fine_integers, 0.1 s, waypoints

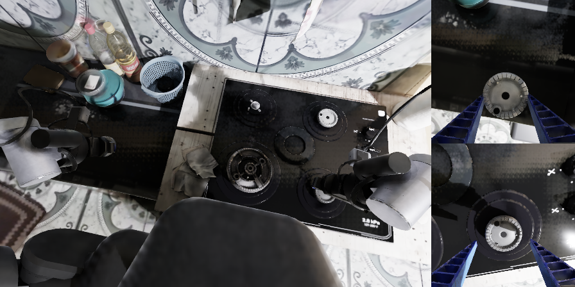R 266 -317 159, 16 -3 -99, -18 -98 0, 86. L 274 390 146, 36 8 -93, 20 -98 0, 65. Camera 139 -1 800, 31 6 -95, 19 -98 0
26594,-31673,15860,31067,-2794,2520,8557,27417,38965,14618,-30305,-3020,-5824,6454

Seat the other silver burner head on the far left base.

26753,-31760,16654,31037,-2816,2638,8598,28359,37343,15921,-30333,-2896,-5888,4782
